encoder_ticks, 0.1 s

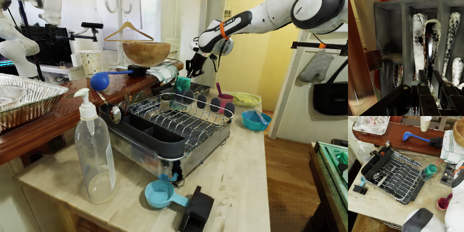R joints -36 52 8 -69 6 147 -116, 759 -424 106, 46 -11 -88, -87 17 -47, 11. Camera 391 614 380, 36 -82 -44, -91 -42 4
1642,2637,2135,1264,2119,3722,729,11

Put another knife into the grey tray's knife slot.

1664,2750,2121,1417,2105,3700,735,0
